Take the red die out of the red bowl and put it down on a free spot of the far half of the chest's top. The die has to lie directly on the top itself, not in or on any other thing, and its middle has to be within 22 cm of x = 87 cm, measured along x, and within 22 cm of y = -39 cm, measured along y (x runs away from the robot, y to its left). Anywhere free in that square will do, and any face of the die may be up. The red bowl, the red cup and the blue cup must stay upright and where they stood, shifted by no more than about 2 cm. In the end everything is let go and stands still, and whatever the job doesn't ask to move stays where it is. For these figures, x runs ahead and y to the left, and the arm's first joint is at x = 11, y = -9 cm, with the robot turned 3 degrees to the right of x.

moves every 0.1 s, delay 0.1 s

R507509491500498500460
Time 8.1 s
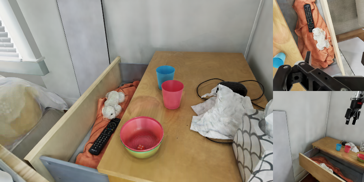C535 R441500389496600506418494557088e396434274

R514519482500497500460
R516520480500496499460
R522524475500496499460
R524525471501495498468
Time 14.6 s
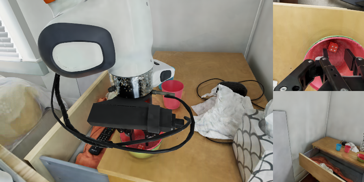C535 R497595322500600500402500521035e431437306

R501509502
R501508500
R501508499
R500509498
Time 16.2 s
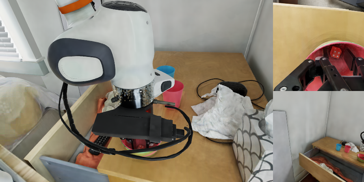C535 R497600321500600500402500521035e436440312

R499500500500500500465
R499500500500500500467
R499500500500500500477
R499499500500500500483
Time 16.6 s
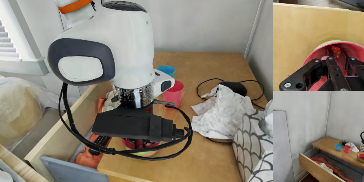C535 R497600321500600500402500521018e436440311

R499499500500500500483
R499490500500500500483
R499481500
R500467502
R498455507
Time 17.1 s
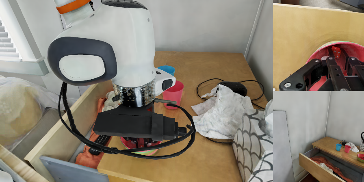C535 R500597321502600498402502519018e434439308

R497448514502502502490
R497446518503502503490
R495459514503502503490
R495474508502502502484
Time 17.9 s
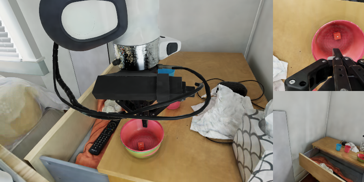C535 R501582326501600500402501520000e424434295

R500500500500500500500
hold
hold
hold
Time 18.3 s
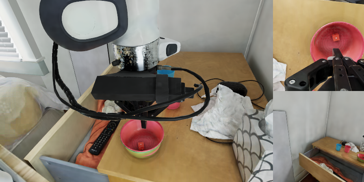C535 R501582326501600500402501520000e425434295

R495510497500493500533
R490520494500487500533
R490530494500484500531
R494535495500485500522
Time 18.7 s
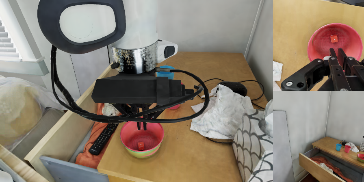C535 R498585325500600501401499511020e426434297

R499534495499486499513
R503529496498489498500
R505525497497493498500
R506521498498496498500
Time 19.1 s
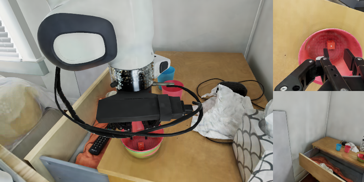C535 R496592324499600502400499500034e429436304

R507518498498497498500
R508515497498498498500
R508514495
R508514494
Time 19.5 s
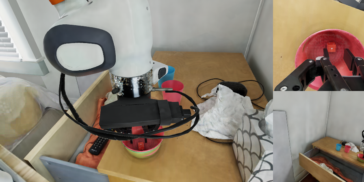C535 R496596325499600501400499498034e432438309

R507514493
R507514493
R506512494
R506509496
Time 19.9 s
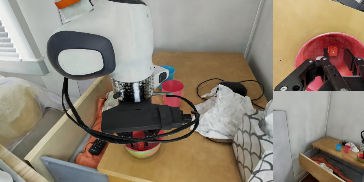C535 R496598324499600500400499498034e434439311

R506507497
R506506497
R506505497
R506505497
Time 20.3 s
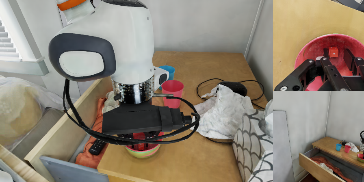C535 R497599324499600500400499498034e435440312

R504505497
R503504498
R502502499
hold
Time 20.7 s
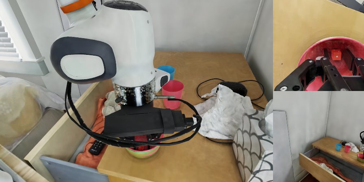C535 R498600323500600499400500498034e436440313

hold
hold
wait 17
R498500499
R498500499
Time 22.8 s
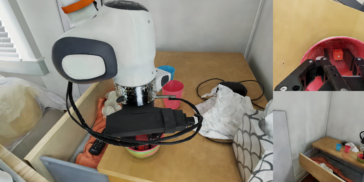C535 R498600323501600500400501498034e436440313

R498501499500500500467
R499501500500500500467
R499500500500500500469
R500500500500500500479
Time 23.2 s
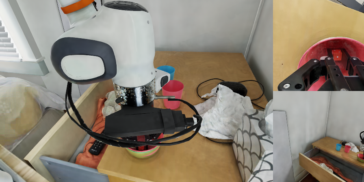C535 R498600323500600500400500498015e436440313

R500500500500500500486
R500500500500500500486
R500491500500500500486
R500481500
R501467502
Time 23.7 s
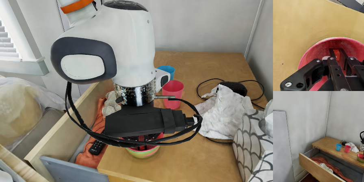C535 R499599322501600499400501497015e434439311

R498456507
R499451514502502502490
R501449518502502502490
R500463514502502502490
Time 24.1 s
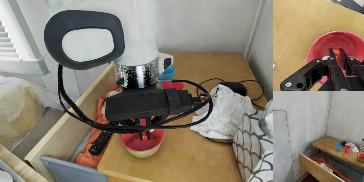C535 R500587325501600499400501497015e428435301

R500477509
R500490502
R500498499498501501490
R500501497497501501490
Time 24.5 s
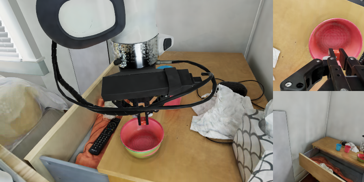C535 R500581327501600503400501497015e424434293

R500501497497501501490
R501501498
R502500499
R503500500
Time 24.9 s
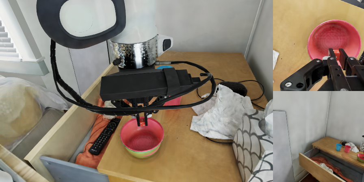C535 R499581327500600501400500498015e424434293

R503500500
R503500500
R502501499
R502501499
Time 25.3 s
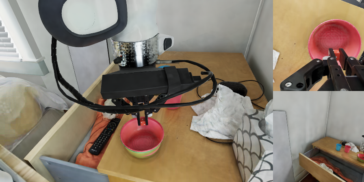C535 R500580327500600501400500498015e424434293

R501502499
hold
hold
hold
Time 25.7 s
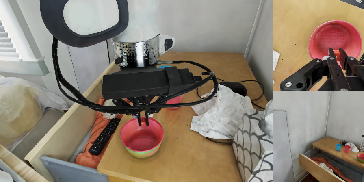C535 R500581327500600500400500498015e424434293

hold
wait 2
R510493510
R520486519
R521485520
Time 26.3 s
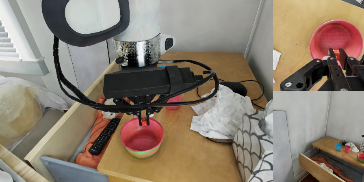C535 R502579328501600500400501498015e424434294

R525485525
R526487528
R529487532
R524491527
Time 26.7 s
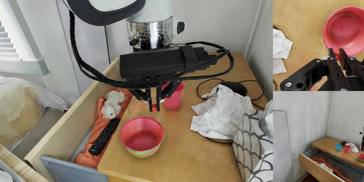C535 R510574336502600501400502499015e426434298

R525494528
R527497530
R530497534
R525499529
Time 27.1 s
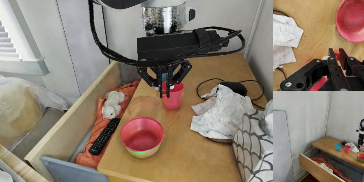C535 R518571344502600501400502499015e429436305

R525501532
R525503534
R528504539
R523505532
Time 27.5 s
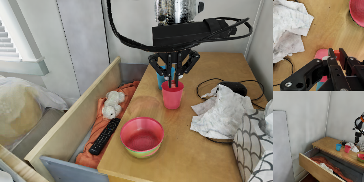C535 R525569354502600500400502499015e432439314

R523506534
R523506535
R524505540
R520505533
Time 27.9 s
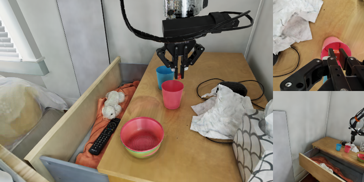C535 R531569365502600499400502498015e436444322

R520506535
R520507537
R521506542501501503490
R517507535501501503490
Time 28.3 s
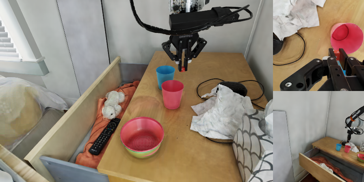C535 R536569376502600499400502497015e439449329

R517507537501502502490
R517508539501502502490
R518507544501502502490
R516507537502502503490
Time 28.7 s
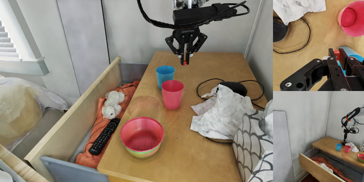C535 R539569388502600499400502497015e442455335

R516508538502502503490
R517510539502502503490
R518510544502501502490
R515510537502501502490
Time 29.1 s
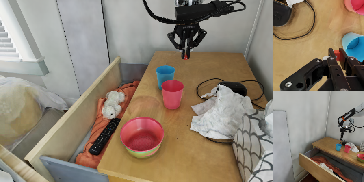C535 R543570399502600499400502497015e446461340

R515517537501501503490
R515524536501502503490
R517530539502502503490
R515528531502502503490
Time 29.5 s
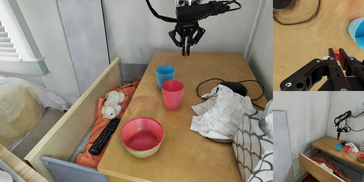C535 R546573410502600498400502496015e450470345

R513535525502502503490
R511542519503502503490
R510548517503502503490
R509541513503502503490
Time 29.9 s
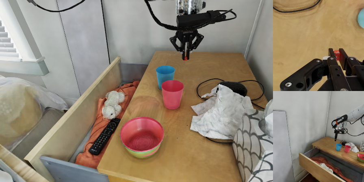C535 R547583416502600497400502496015e454481349

R508541510503502502490
R508541507504502502490
R507536506504502501490
R507532505505502501490
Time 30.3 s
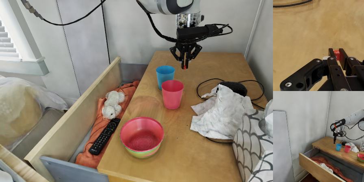C535 R548594417501600496400500496015e456489351

R507524505505502501490
R507519504505502501490
R507515504505502500490
R506514504505503500490
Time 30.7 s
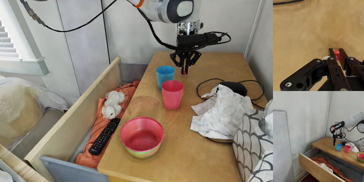C535 R548599418501600496400501496015e457492351

R505512504505503501490
R505510504505502501490
R505508503505502501520
R505507503505502501520
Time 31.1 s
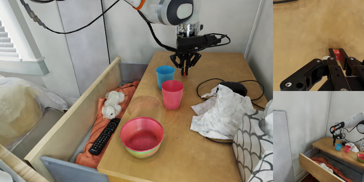C535 R548600418501600496400501496015e458493351

R505504503505502501536
R505502503505502501528
R505492501504502501537
R503483501503501501528
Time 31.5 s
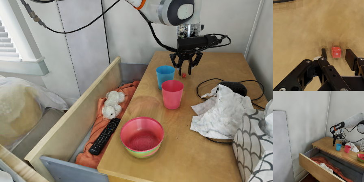C535 R549600418501600498400501497049e458493351

R501466501503501501539
R499452500502501501531
R496443497501501502522
R494440493500501503513
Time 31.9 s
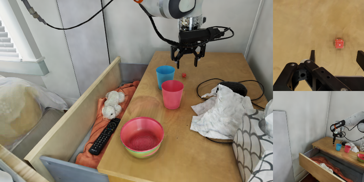C535 R551590421503600501400503497084e458490350

R494457490499501503500
R494476488498501503500
R494493487498501502500
R495502488498501502500
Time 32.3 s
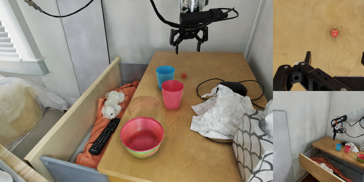C535 R551578422502600502400502497088e457484348

R495503488498501502500
R496502489
R496500491
R496498493
